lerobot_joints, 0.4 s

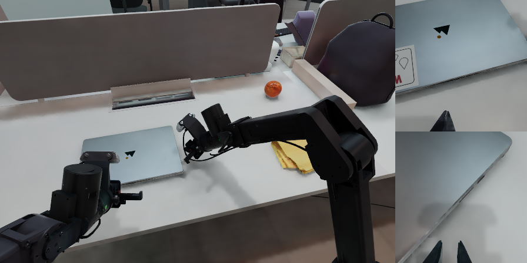R joints 23 118 78 -4 -14 -14, 484 -61 42, 53 49 -70, 67 -74 -1, 16. L joints -32 68 38 -6 -15 -9, 327 155 126, 77 -19 -61, -25 -97 -1, 0. Camera -31 31 605, 71 -17 -68, -24 -97 0
{"right_j1.pos": 22.6, "right_j2.pos": 118.4, "right_j3.pos": 77.5, "right_j4.pos": -3.7, "right_j5.pos": -14.1, "right_j6.pos": -14.4, "right_grip.pos": 18, "left_j1.pos": -31.5, "left_j2.pos": 68.4, "left_j3.pos": 38.2, "left_j4.pos": -6.2, "left_j5.pos": -14.7, "left_j6.pos": -8.9, "left_grip.pos": 0}

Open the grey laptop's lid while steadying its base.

{"right_j1.pos": 23.7, "right_j2.pos": 115.1, "right_j3.pos": 68.1, "right_j4.pos": 3.4, "right_j5.pos": -14.2, "right_j6.pos": -14.7, "right_grip.pos": 7, "left_j1.pos": -31.5, "left_j2.pos": 68.4, "left_j3.pos": 38.2, "left_j4.pos": -6.2, "left_j5.pos": -14.7, "left_j6.pos": -8.9, "left_grip.pos": 0}
